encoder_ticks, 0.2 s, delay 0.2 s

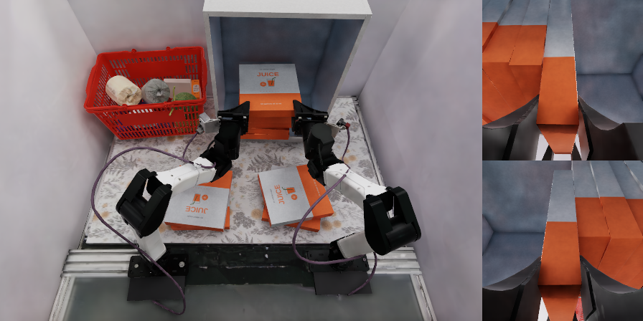R joints 20 84 47 37 21 90, 448 -173 285, 100 -3 1, 1 1 -100, 35. L joints -43 101 66 35 -36 -90, 448 0 285, 100 -9 0, 0 -1 100, 35. Camera -168 29 962, 52 -1 -86, -3 -100 0
2272,2999,2577,2470,2289,3077,35,1564,3200,2801,2441,1638,1026,35

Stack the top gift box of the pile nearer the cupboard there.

2270,2999,2583,2465,2264,3076,0,1572,3210,2804,2460,1644,1033,0
